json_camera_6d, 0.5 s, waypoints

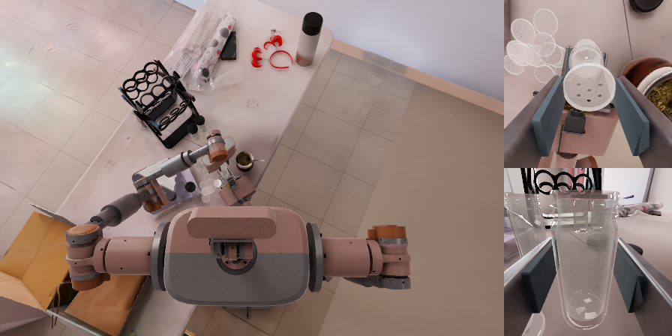R -128 16 1373, -54 -77 33, 84 -51 18, 39. L -123 -11 1290, 2 34 94, 72 -65 22, 37. Camera 1355, -1 -33 -94
{"right": {"position": [-0.128, 0.016, 1.373], "rotation": [-0.031, -0.369, -0.929, 0.839, -0.514, 0.176], "gripper": 0.039}, "left": {"position": [-0.123, -0.011, 1.290], "rotation": [-0.689, -0.677, 0.256, 0.724, -0.654, 0.220], "gripper": 0.037}}

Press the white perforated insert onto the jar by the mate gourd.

{"right": {"position": [-0.128, 0.016, 1.373], "rotation": [-0.028, -0.368, -0.929, 0.839, -0.514, 0.179], "gripper": 0.000}, "left": {"position": [-0.138, 0.001, 1.309], "rotation": [-0.701, -0.687, 0.190, 0.685, -0.723, -0.089], "gripper": 0.026}}
